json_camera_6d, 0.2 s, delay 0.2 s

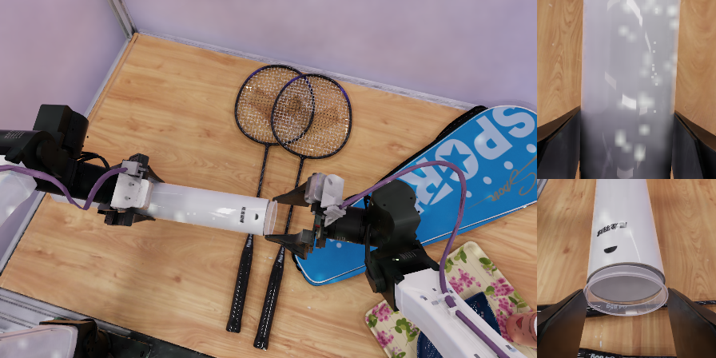R 15 69 601, -97 -15 19, 22 -89 40, 65. L -210 39 635, 76 26 59, -16 96 -21, 64. Camera 745, 0 -37 -93
{"right": {"position": [0.015, 0.069, 0.601], "rotation": [-0.110, -0.430, -0.896, 0.215, -0.891, 0.401], "gripper": 0.065}, "left": {"position": [-0.210, 0.039, 0.635], "rotation": [0.628, -0.067, -0.775, -0.162, 0.963, -0.215], "gripper": 0.064}}

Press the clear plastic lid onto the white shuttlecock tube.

{"right": {"position": [0.007, 0.070, 0.596], "rotation": [-0.079, -0.410, -0.909, 0.196, -0.900, 0.389], "gripper": 0.024}, "left": {"position": [-0.206, 0.040, 0.632], "rotation": [0.608, -0.072, -0.791, -0.171, 0.961, -0.219], "gripper": 0.054}}
